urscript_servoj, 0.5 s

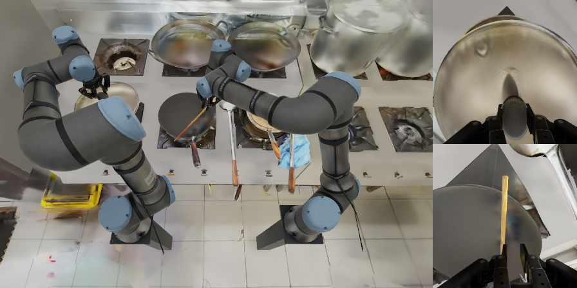R joints -48 -123 -79 -71 110 74, 534 60 145, -27 22 -94, -56 -83 -3, 23. L joints -58 -96 -100 -74 90 -17, 514 521 240, 0 0 -100, 75 -67 0, 35. Camera -173 32 1069, 48 -2 -88, 0 -100 2
servoj([-0.8396, -2.1449, -1.3853, -1.2408, 1.9228, 1.2977]) # right
rq_move(188) # right
servoj([-1.0183, -1.6791, -1.7421, -1.2949, 1.5760, -0.2980]) # left
rq_move(154) # left

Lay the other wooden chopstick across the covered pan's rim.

servoj([-0.8688, -1.7062, -1.8852, -0.9760, 1.5591, 1.1071]) # right
rq_move(149) # right
rq_move(254) # left
